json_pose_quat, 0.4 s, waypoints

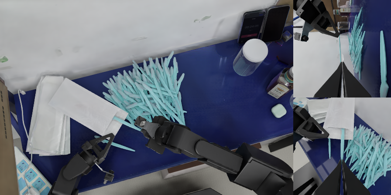R 421 24 112, 41 50 -77, 78 -63 1, 2. L 435 133 89, 49 -87 1, 1 -1 -100, 1. Camera 219 74 1221, 27 -7 -96, -25 -97 0
{"right": {"position": [0.421, 0.024, 0.112], "rotation": [0.143, -0.847, -0.407, -0.309], "gripper": 0.002}, "left": {"position": [0.435, 0.133, 0.089], "rotation": [0.182, -0.179, 0.681, -0.686], "gripper": 0.001}}

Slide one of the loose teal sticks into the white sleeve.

{"right": {"position": [0.443, 0.054, 0.109], "rotation": [0.148, -0.847, -0.406, -0.309], "gripper": 0.000}, "left": {"gripper": 0.000}}
